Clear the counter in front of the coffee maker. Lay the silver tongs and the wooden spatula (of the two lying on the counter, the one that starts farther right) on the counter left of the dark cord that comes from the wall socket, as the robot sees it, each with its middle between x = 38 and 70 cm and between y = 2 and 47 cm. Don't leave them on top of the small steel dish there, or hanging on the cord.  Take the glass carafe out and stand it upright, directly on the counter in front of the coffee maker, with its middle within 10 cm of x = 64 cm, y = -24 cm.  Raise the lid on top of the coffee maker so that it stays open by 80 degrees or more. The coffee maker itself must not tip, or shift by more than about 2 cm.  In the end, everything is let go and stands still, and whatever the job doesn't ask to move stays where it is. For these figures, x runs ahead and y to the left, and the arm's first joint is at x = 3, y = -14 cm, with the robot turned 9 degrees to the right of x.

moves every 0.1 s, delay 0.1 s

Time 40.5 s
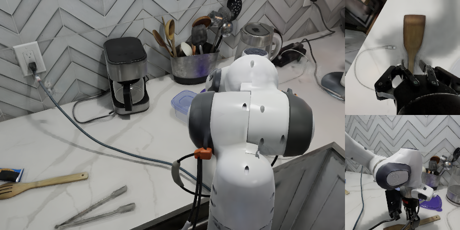C542 R566719460502600497410503543052e537601358

R504506510503499502500
R504505510503499502500
R504506510503499502500
R504506508502499502500
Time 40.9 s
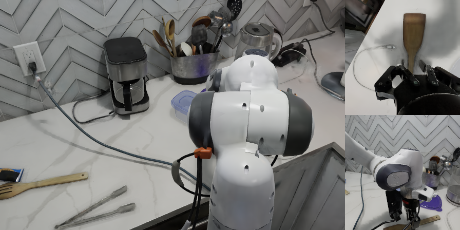C542 R566719461501600499410501543052e537601358

R503505506
R501503505
R499501504
R498499504
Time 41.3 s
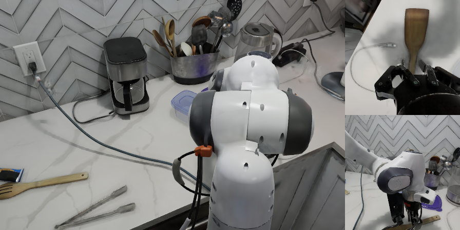C542 R567721462500600500409500542052e537602359

R499498503
R500498501
hold
hold
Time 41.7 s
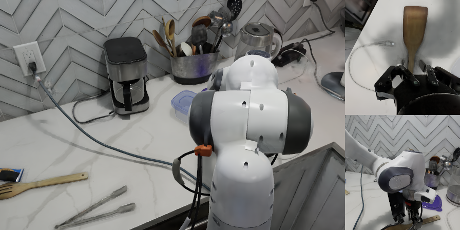C542 R567720463500600500409500542052e537602360

R500500498
R499500498
R499500498
R499500498
R499500498
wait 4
R500500499500501500460
R500500499500501500460
R500500499500501500460
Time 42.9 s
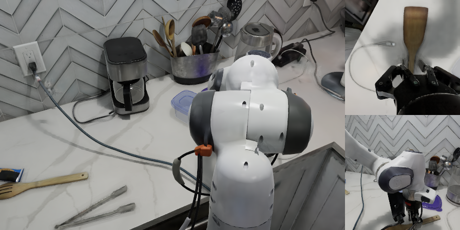C542 R567720463500600500409500542040e537602360

R500500499500501500460
R500500499500501500469
R500500499500500500477
R500500499500500500478
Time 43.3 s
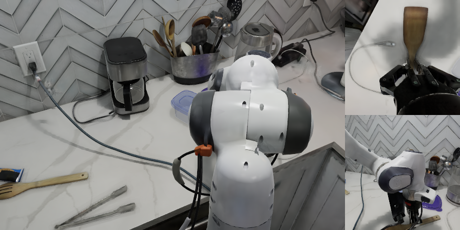C542 R567720463500600500409500542022e537602360

R500500499500500500478
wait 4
R495492497500503500490
R490484494500506500490
R478466489500511500490
R467449484500515500490
R451440475501517499490
